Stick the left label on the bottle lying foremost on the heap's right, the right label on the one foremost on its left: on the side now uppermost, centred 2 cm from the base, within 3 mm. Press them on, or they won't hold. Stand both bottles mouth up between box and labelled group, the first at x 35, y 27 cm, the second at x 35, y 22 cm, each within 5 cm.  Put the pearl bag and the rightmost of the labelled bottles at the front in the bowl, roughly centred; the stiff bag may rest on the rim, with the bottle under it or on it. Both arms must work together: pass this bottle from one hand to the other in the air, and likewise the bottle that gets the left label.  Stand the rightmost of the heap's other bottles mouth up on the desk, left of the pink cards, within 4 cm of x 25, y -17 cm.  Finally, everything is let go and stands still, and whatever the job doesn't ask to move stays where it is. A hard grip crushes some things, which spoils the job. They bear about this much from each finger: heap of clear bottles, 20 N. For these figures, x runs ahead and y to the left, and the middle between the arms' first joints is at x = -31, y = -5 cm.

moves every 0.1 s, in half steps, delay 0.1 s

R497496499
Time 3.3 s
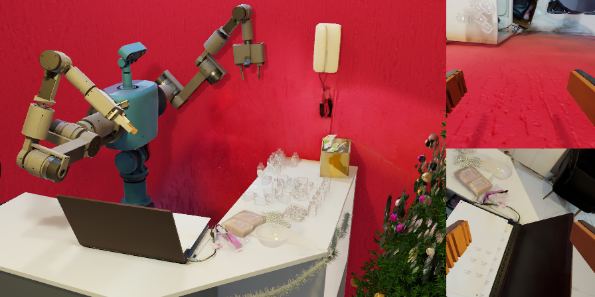C520 R427608594573564475500464407068 L528609790509600499406509531068

R492486496504502494500
R487468494508502486500
R478452491510502481500
R467438491514502476500
R458426490519502470500
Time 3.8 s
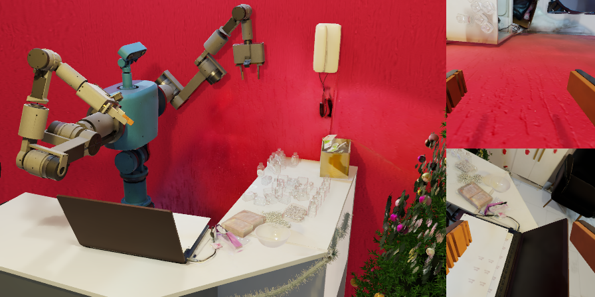C520 R424599592580556478494470405068 L528609790509600499406509532068

R445418490521500465500
R432412489523496459500
R417410490526492454500
R404412493527490452500
R389416494526486450500
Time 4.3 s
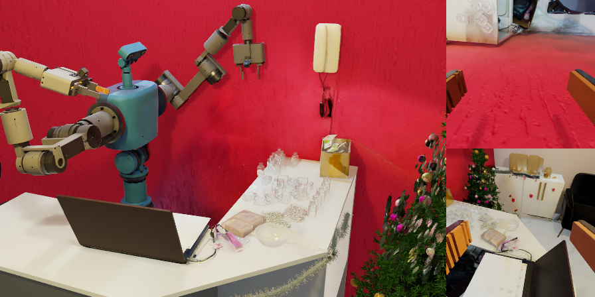C520 R405576590596525490491496401068 L528609790509600499406509531068

R378426494526480448500
R369436493524474444500
R361450494524470442500
R355466494520466444500
R356482491516460445500
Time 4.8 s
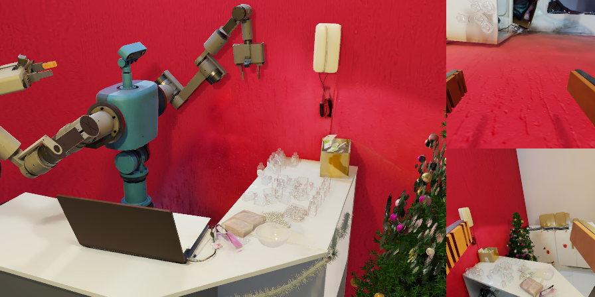C520 R370558588595473513518518403068 L528609790509600499406509531068

R359498492512458445500
R364514488506456447500
R373526485503454450500
R383536483499452451500
R393544482493454453500
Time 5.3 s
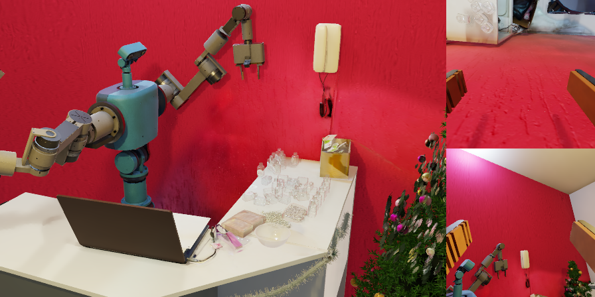C520 R333560585558431543563505423068 L528609790509600499406509531068

R410548480490456457500
R423552477487458460500
R434552477484460461500
R446548480483464466500
R460544478483468472500
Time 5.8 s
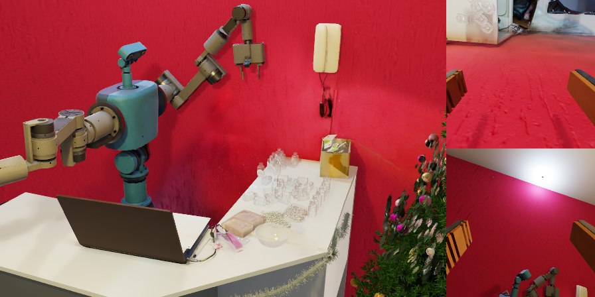C520 R310573579506424565584469455068 L528609790509600499406509531068

R470538481482474475500
R477532483486478480500
R481526488487482483500
R492516490490488489500
R496508495495494493500
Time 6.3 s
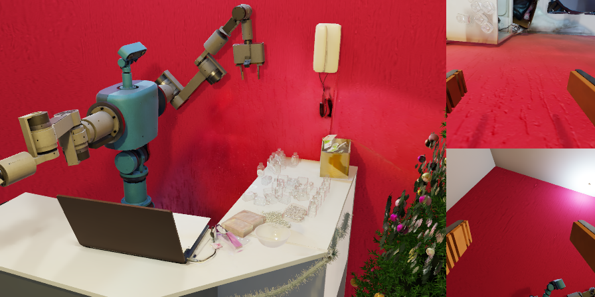C520 R303582574476435572582447480068 L528609790509600499406509531068

hold
hold
hold
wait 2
R504502492497496499500
R515508471492480495500
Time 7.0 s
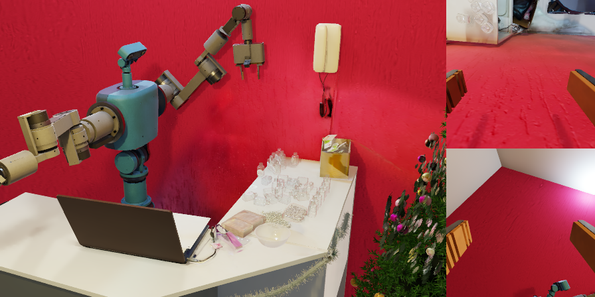C520 R302583574473437573582445483068 L528609790509600499406509531068

R532514443485462488500
R556518415480444482500
R585522390479428478500
R624524367480414473500
R668524359482404468500
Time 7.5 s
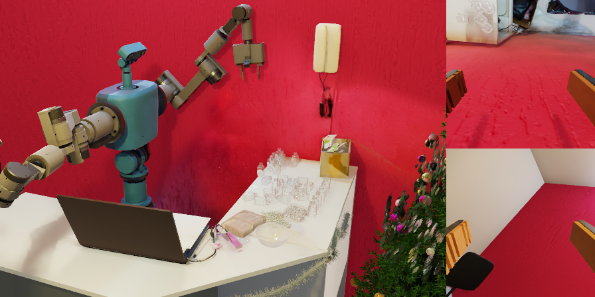C520 R318588552431456558568434531068 L528609790509600499406509531068

R721524365486394467500
R772524387490388467500
R816522426497386469500
R839524477503386473500
R846524537506388481500
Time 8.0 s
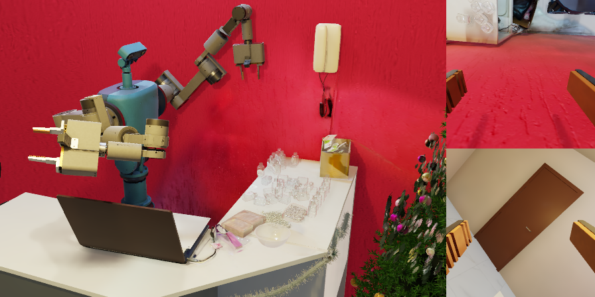C520 R387594524406486468488429569068 L528609790509600499406509531068

R827528590510396488500
R789532630513406495500
R744532653510418498500
R685532649509434501500
R628526621508452504500
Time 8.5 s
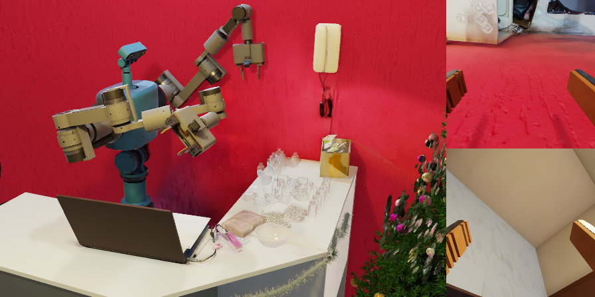C520 R464602553464499407436427525068 L528609790509600499406509531068

R570516574505472502500
R523506528503490501500
R504502505
hold
hold
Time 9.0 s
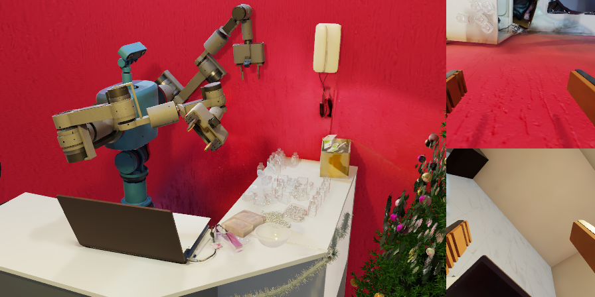C520 R477605566482502402434426511068 L528609790509600499406509531068

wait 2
R508506504501496502500
R533520514508486510500
R563542532518474519500
R590562554524462525500
R611580581529452532500
R619594610530444536500
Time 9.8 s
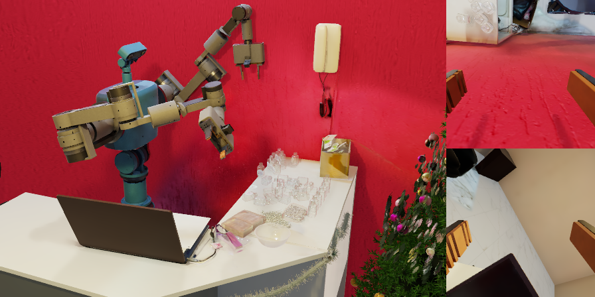C520 R493616575504515401448416485068 L528609790509600499406509531068

R620602641530438536500
R611608668532434535500
R598604690531432533500
R575596698530434529500
R556582699527438522500
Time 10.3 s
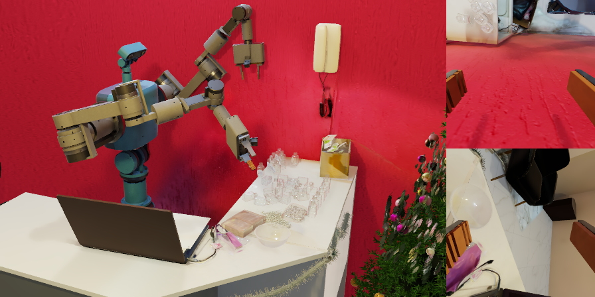C520 R523644618547550427501417444068 L528609790509600499406509531068

R536566685523446517500
R520550659520454514500
R508534621516466509500
R502518570508482505500
R500504523503494501500
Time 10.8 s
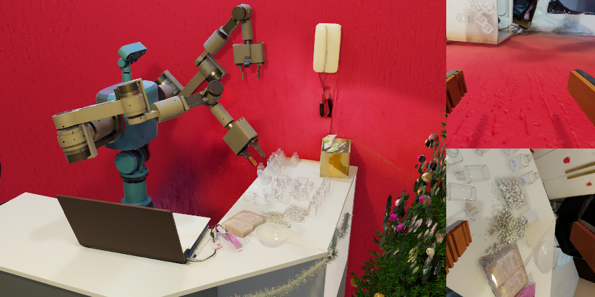C520 R530658659563568462537431438068 L528609790509600499406509531068

R500500504
hold
hold
hold
R502516512505498502500
R504554541522492507500
